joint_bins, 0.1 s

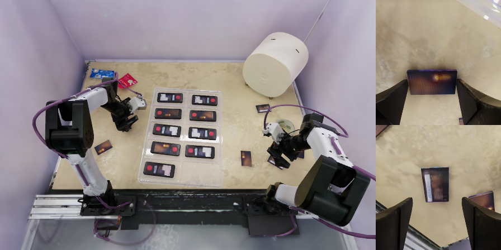R joints -26 75 42 -54 -18 -79, 185 -374 54, 18 25 -95, 80 -60 -1, 70. L joints 2 111 72 -43 18 67, 365 294 16, 13 -31 -94, -92 -40 1, 69. Camera -111 11 859, 48 -1 -88, 0 -100 1

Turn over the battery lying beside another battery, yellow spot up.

129 129 127 129 128 128 205 119 120 132 124 124 101 161
